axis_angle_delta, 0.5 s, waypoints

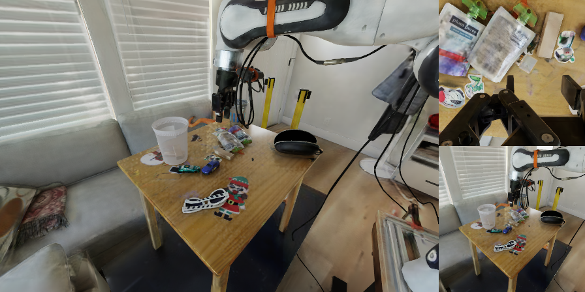R 713 10 126, 1 11 -99, -10 99 11, 57. Camera 384 514 376, 48 -70 -52, -82 -57 1

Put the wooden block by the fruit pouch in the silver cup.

position: -0.6 4.1 -4.7; rotation: -0.41 0.61 -0.68 15.2
